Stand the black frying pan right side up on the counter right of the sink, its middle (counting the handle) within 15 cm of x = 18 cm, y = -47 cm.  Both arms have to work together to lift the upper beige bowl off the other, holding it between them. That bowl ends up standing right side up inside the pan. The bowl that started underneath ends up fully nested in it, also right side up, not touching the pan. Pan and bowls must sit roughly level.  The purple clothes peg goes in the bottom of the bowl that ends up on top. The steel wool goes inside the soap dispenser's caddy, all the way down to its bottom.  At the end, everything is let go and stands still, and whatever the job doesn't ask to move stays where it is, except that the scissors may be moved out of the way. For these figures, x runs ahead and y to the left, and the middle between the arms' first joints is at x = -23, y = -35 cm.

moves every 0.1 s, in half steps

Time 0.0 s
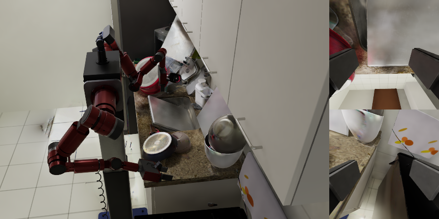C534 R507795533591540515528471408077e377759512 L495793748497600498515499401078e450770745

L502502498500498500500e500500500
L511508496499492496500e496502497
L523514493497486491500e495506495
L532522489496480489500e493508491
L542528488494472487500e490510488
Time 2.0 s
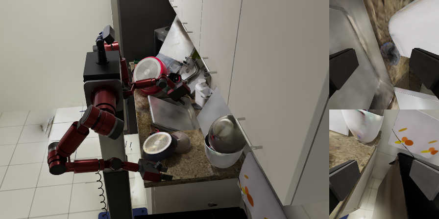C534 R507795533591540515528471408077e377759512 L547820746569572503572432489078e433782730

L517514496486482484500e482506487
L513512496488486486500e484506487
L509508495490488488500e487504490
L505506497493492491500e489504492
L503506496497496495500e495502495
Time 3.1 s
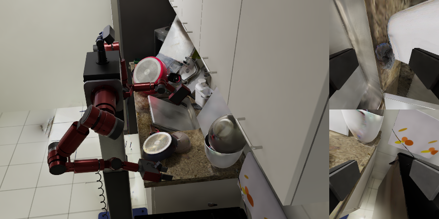C534 R507795533591540515528471408077e377759512 L550822745576564505564423504070e430783727

L512514504500502500468
L513514506500502500483
L514514504500502500495
L508508503
L506506503
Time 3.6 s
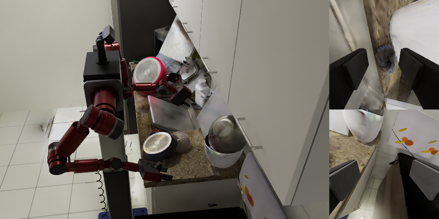C534 R507795533591540515528471408077e377759512 L553825745577564504564423503046e432782729

L508510503
L508512503
L506510503
L506508503
L506508503
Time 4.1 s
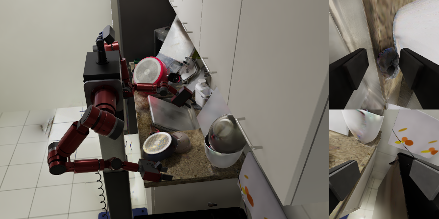C534 R507795533591540515528471408077e377759512 L555828746577564504564423503046e434781730

L504508503
L502508502
L500508502
L500506502
L500506502
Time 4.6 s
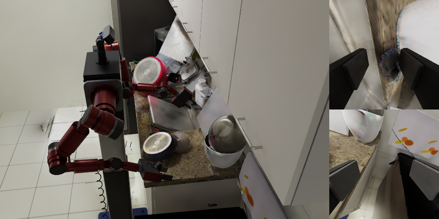C534 R507795533591540515528471408077e377759512 L555830746577564504564423503046e434781730

L500506500
L500506500
L500504500
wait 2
L498502500
L496502499
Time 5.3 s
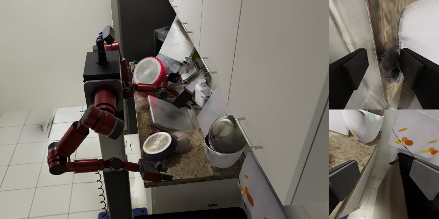C534 R507795533591540515528471408077e377759512 L555831746577564504564423503046e434781730

L494500499
L494500499
L494502499
L494502499
L494502499
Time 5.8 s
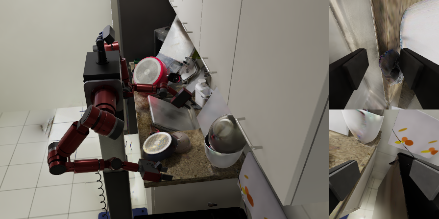C534 R507795533591540515528471408077e377759512 L554831746577564504564423503046e433782730

L494502499
L496502499
hold
hold
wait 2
L502496500500502498482
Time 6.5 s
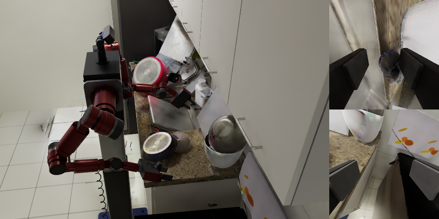C534 R507795533591540515528471408077e377759512 L553831746577564504564423503046e432782730

L506492501501502496482
L506492501501500496482
L506494501501500496487
L502494500500500498488
L500492500500500500490
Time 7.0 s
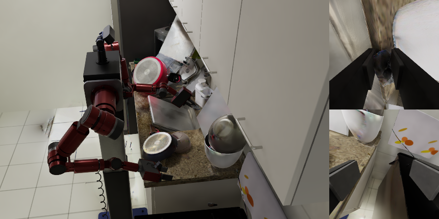C534 R507795533591540515528471408077e377759512 L555828746579561504561421503020e432782730

L498488500500500500492
L498486500500500500493
L498492500500500500495
hold
hold
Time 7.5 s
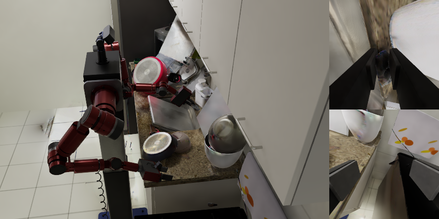C534 R507795533591540515528471408077e377759512 L554826746579562504562421503016e432782730

hold
L500496500500500500508
L500494500
L500486500
L500478500
L498474500
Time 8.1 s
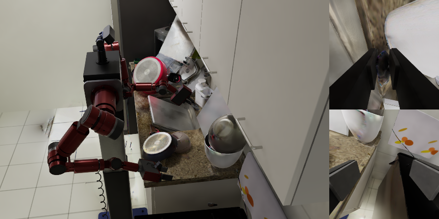C534 R507795533591540515528471408077e377759512 L554823746579562504562421503016e432782730

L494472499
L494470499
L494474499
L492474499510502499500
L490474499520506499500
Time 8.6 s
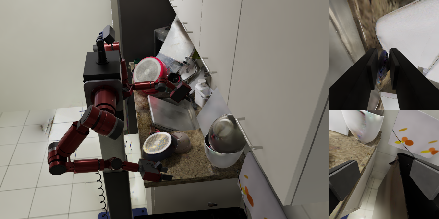C534 R507795533591540515528471408077e377759512 L552816746579561506562421497015e430783729

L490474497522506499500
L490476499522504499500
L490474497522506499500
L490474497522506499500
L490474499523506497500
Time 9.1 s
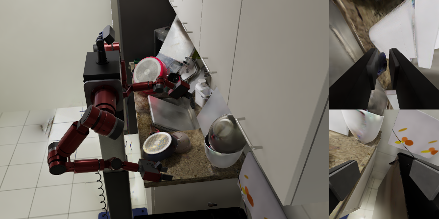C534 R507795533591540515528471408077e377759512 L550810746580559514561423479015e428784727

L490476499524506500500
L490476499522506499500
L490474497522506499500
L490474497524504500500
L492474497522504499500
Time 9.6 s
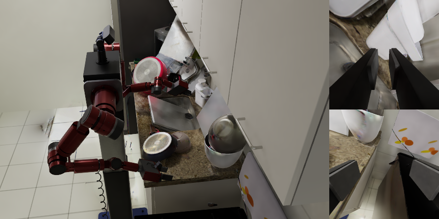C534 R507795533591540515528471408077e377759512 L547802745581553524558431457015e425785726

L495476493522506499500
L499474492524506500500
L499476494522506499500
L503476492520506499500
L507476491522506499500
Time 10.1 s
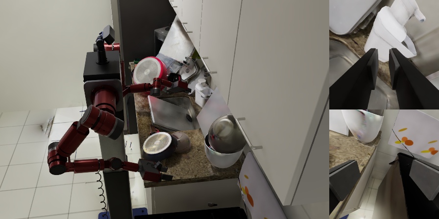C534 R507795533591540515528471408077e377759512 L547796743583547530555442440015e425785726

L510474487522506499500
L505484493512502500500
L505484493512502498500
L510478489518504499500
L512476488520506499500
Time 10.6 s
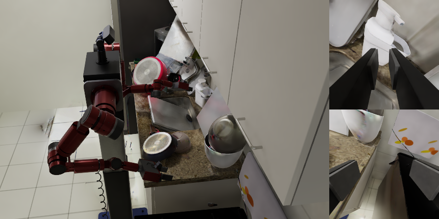C534 R507795533591540515528471408077e377759512 L549791741584542534552452430015e426785726

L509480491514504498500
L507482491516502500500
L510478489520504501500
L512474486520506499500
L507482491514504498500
